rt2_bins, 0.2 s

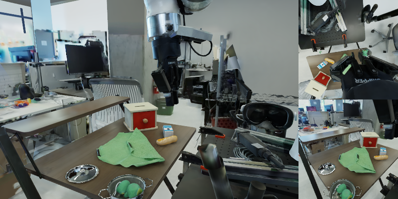R 368 203 242, -15 0 -99, 8 100 -2, 24. Camera 165 683 356, 49 -85 -21, -87 -50 0

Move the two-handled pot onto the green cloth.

0 137 142 112 129 128 132 187
